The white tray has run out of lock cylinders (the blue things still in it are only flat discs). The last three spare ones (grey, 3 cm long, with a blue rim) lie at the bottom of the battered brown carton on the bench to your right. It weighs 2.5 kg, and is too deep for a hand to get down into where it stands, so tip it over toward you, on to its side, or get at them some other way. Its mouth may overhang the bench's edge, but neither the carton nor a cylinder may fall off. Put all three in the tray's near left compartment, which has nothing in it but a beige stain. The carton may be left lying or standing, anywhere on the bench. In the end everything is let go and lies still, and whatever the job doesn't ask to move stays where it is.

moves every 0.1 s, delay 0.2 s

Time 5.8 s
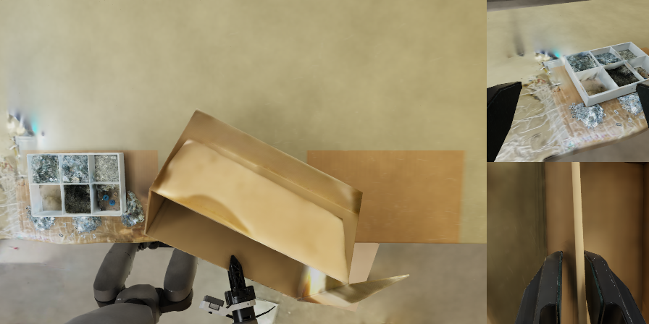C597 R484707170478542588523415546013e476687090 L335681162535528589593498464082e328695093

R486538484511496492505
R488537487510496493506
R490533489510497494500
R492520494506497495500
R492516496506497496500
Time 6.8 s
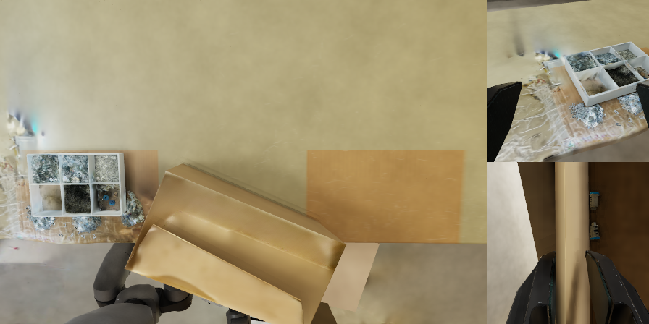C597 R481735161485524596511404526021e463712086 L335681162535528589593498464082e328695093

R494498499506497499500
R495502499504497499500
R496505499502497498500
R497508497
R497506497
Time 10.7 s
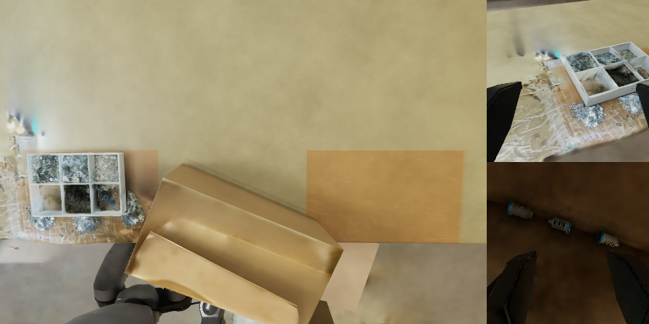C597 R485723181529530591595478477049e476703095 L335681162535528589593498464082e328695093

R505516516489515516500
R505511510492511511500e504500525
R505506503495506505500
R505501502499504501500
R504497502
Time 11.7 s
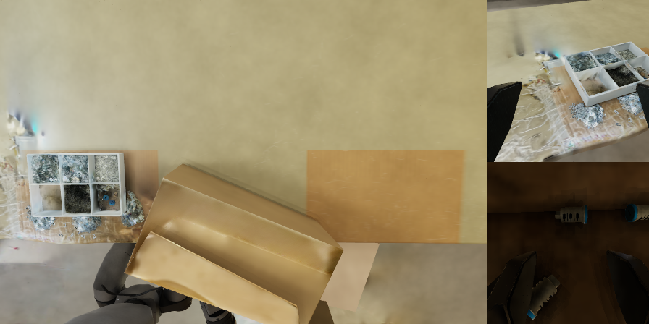C597 R485731190536552577590500457049e480708112 L335681162535528589593498464082e328695093

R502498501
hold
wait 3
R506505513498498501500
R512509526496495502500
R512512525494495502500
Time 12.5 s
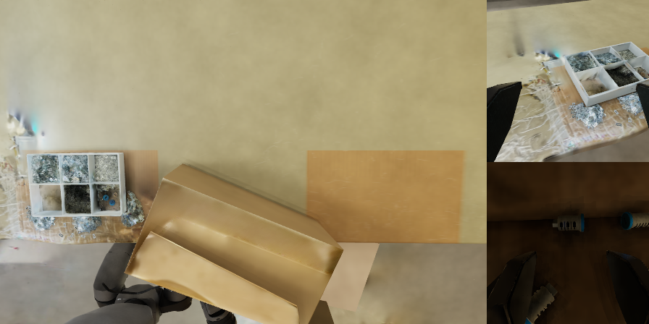C597 R486729192537551577590500457049e480708114 L335681162535528589593498464082e328695093

R511517515495498501500
R507518510497499500500
R505512508
R503507505
R501503502500500500460
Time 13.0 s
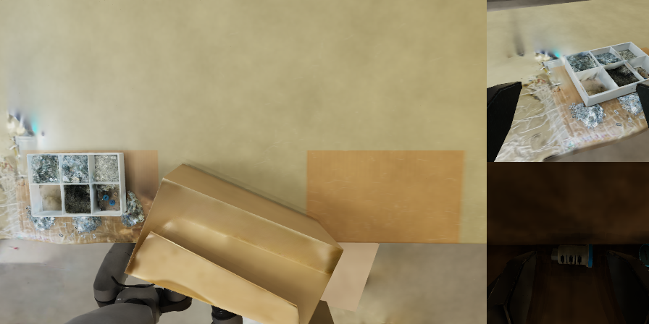C597 R490733200532555577592500461049e480707121 L335681162535528589593498464082e328695093

R499501502500500500460
R499501502500500500463
R499501501500500500471
R499501501501500500471
R499500501501500501471
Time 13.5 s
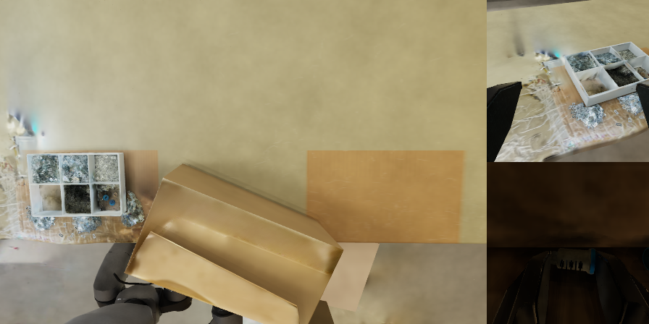C597 R490735201533556576592499461029e480707122 L335681162535528589593498464082e328695093

R493489486
R487478471
R486477477
R489481494503498500490
R496491502
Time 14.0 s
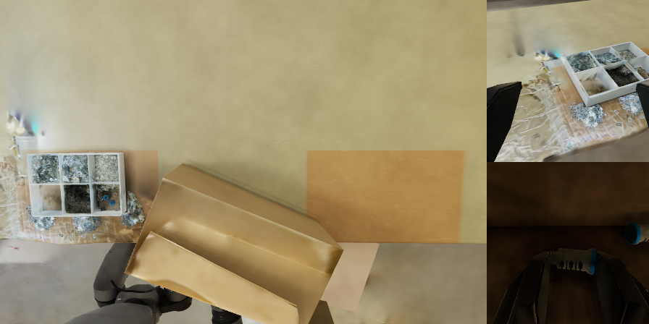C597 R489732194534557575592499460029e481706118 L335681162535528589593498464082e328695093

R498497500
R499498500
R499499500
R499500500
hold
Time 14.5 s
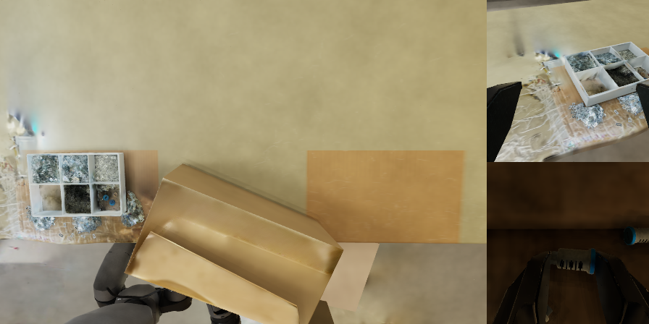C597 R488729194533555577592500461029e481705116 L335681162535528589593498464082e328695093

R489500496500495501490
R478499492501490501490
R457497486502481502490
R441494482503473504490
R435493479501469505490
R437493478499468506490
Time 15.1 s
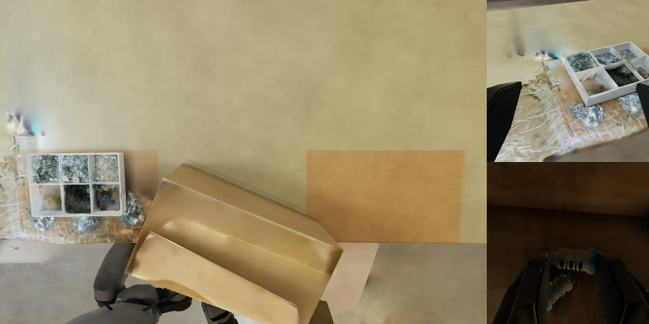C597 R478729190521556580597501474029e481704112 L335681162535528589593498464082e328695093

R442496476497468507490
R445498473495468509490
R449499469493469511490
R450498467492470512490
R450499462490472514490
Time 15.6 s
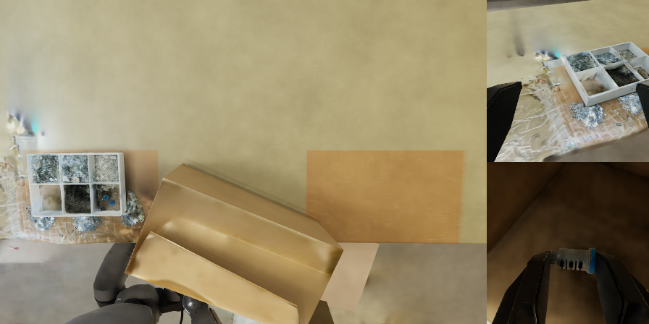C597 R451727179472559576596513525029e481700104 L335681162535528589593498464082e328695093

R450500459490472516490
R445505458489473517490
R440509459489474518490
R437511465491477516490
R436511472493480515490
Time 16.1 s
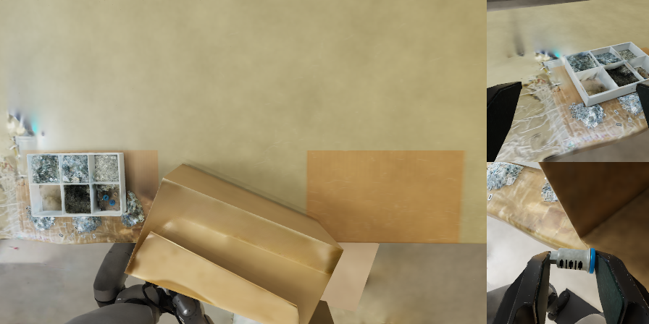C597 R431727164436557552576534556029e481700104 L335681162535528589593498464082e328695093

R436507484496484512490
R436506491497486511490
R432501500499489508490
R430499507501492505490
R428495513504496499490
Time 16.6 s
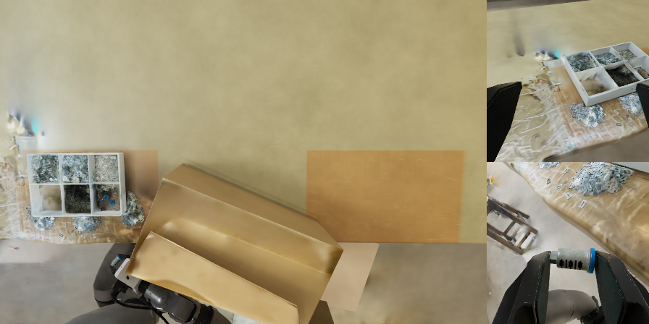C597 R403726160415542532550545574029e476712121 L335681162535528589593498464082e328695093

R430495516505500495490
R434493524506504489490
R438494532507507484490
R449497539505509480490e429471539
R458502543502510477490e437464527
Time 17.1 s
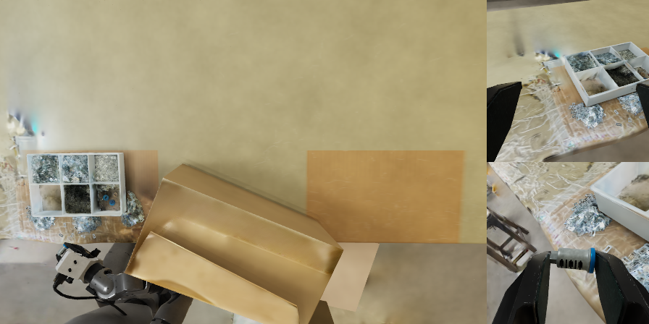C597 R372719170416539537550533580029e449721149 L335681162535528589593498464082e328695093

R477511546499510475490
R490516548497509474490
R504522545495507475490
R509522540494505476490
R511519528495503482490
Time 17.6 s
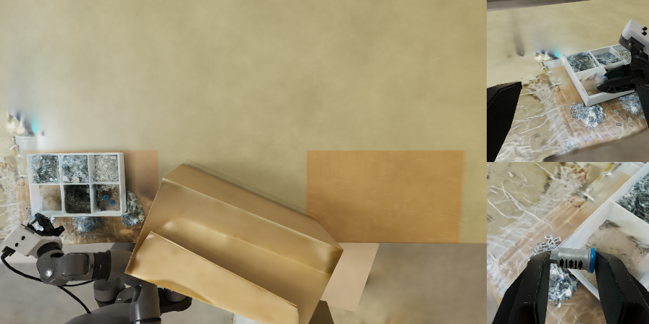C597 R359719191439562549568510573029e427705162 L335681162535528589593498464082e328695093

R510515518496502487490
R504509506498500493490
R500503501500499496490
R497500498
R496498498
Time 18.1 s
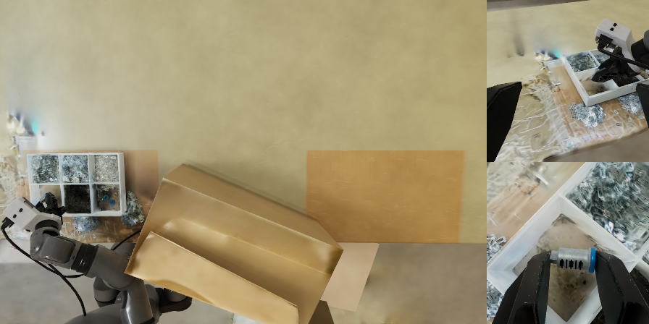C597 R364725201455576546573502568029e422694164 L335681162535528589593498464082e328695093

R496498498
R496498498
R497499498
R498499499
hold
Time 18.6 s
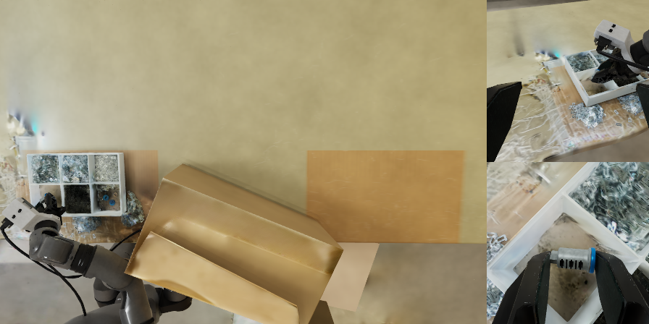C597 R363725200455577546572500569029e421694164 L335681162535528589593498464082e328695093

hold
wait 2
R497510502
R494521503
R494523505
R497520506
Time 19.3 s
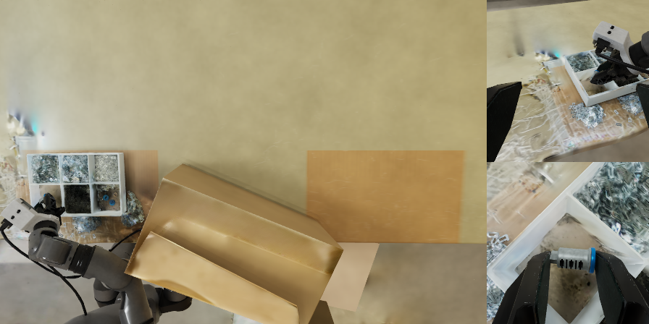C597 R362727200455577546571500570029e421694164 L335681162535528589593498464082e328695093

R499511505501501500514
R500507502500501501511
R501503501500501501509
R500502500
hold
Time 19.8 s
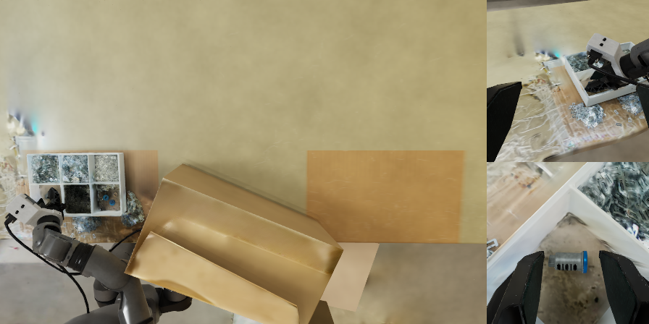C597 R361733202455576547572500570039e419696163 L335681162535528589593498464082e328695093

hold
hold
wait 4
R503493498
R505485495
R509467488
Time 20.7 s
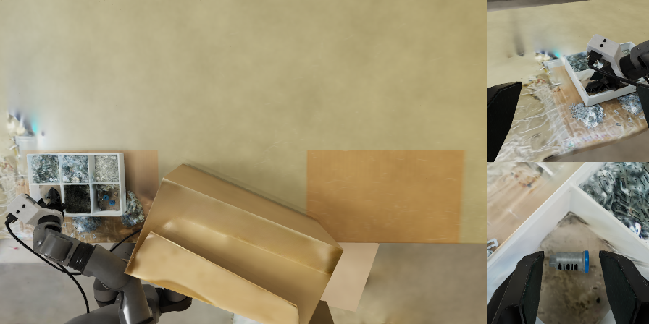C597 R361733202455576547572500569039e419696163 L335681162535528589593498464082e328695093

R510454481
R493466463498496507510
R475484446498494514510
R475499436498492521507e493557475
R485499437498491524500e500561467
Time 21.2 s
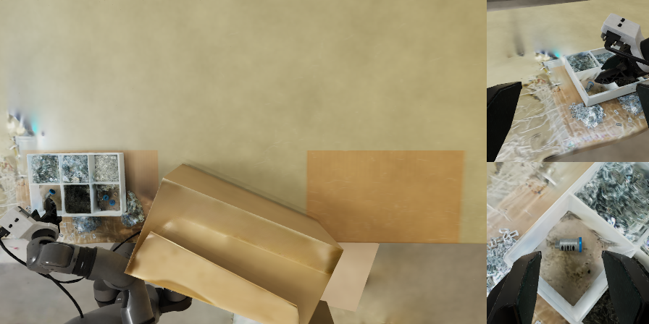C597 R362722194453575547572502570045e423698163 L335681162535528589593498464082e328695093

R506498446499490525500
R520498451500489524500
R534505450497487523500
R541509449495485521500
R545511459495487517500
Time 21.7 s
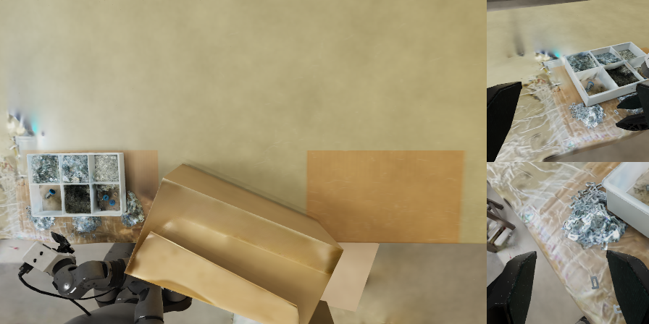C597 R363726170426557534559531575049e430722149 L335681162535528589593498464082e328695093

R543509468496490514500
R542509479496494510500
R543509485497496507500
R548506492498499505500
R554503496500501505500
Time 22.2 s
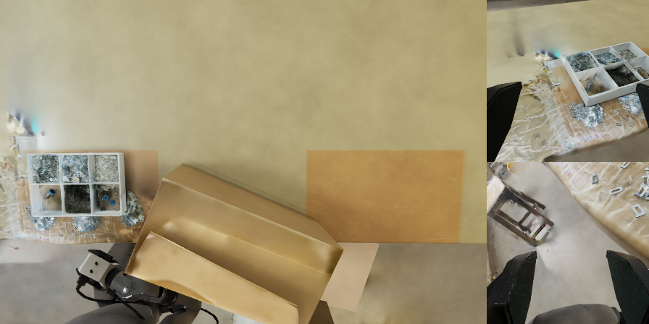C597 R384734156413544520542548577049e455729128 L335681162535528589593498464082e328695093

R561493501504505503500
R567486505508508502500
R568476512512511499500
R568472519515514496500
R569473527516517493500
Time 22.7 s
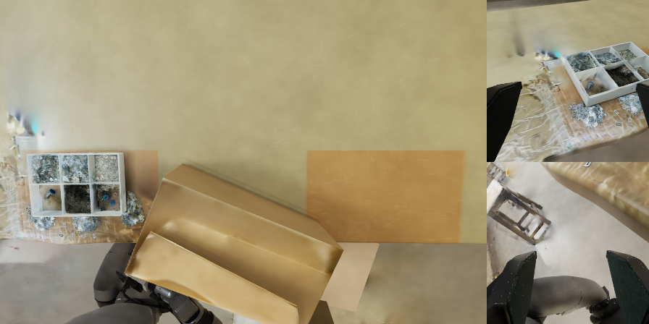C597 R411735154413543526546549574049e473717108 L335681162535528589593498464082e328695093

R573478530516521490500
R577488531513523487500
R579496530511524486500
R580503528507525486500
R581507526505525486500
